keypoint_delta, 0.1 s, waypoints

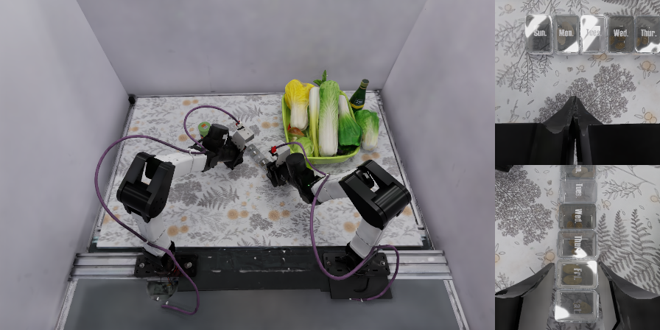R 67 911 531, -53 48 70, 80 1 60, 40. L -51 894 573, 61 65 45, 61 -2 -79, 0. Camera 943, -3 85 52, 100 3 0

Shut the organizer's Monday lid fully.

R504505498519509508487508484 L468511478532428527533428527
